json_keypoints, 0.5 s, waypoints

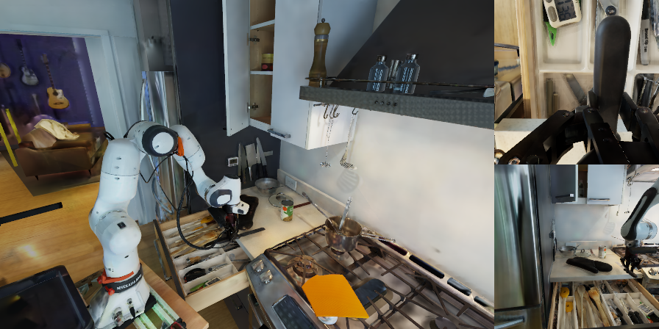R 481 -68 63, -6 2 -100, 34 94 0, 27. Camera -207 -775 867, 70 60 -38, 65 -76 0
{"arm": {"points": [488.0, -70.4, 182.4, 472.5, -90.0, 62.7, 488.6, -45.7, 62.6]}}

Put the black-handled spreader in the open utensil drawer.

{"arm": {"points": [348.8, 10.7, 185.8, 345.0, 0.9, 65.8, 351.7, 19.8, 65.7]}}
